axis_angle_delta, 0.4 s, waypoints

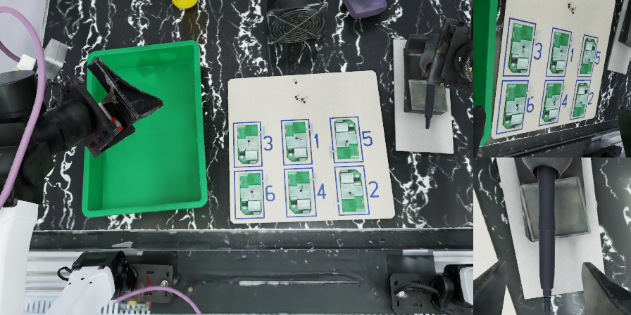R 374 -294 169, 61 -13 -78, -20 -98 0, 49. L 258 228 257, 68 -41 -61, 19 -71 68, 87. Camera 3 11 850, 29 9 -95, 4 -100 -8

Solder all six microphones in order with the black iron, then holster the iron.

right position: -0.2 -0.1 -0.2; rotation: -0.79 0.61 0.01 0.2; gripper: 4.9
left position: 0.0 0.0 0.0; rotation: 0.09 -0.92 -0.39 0.1; gripper: 8.8
